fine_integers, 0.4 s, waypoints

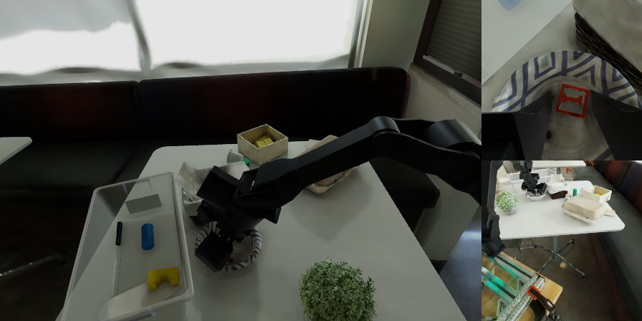R 528 206 25, 54 3 -84, 12 -99 5, 43. Camera 202 478 523, 56 -61 -56, -77 -63 -7
52783,20569,2505,29967,2099,8760,4298

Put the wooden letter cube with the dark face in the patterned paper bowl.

52360,19721,6509,30059,2932,8353,4440
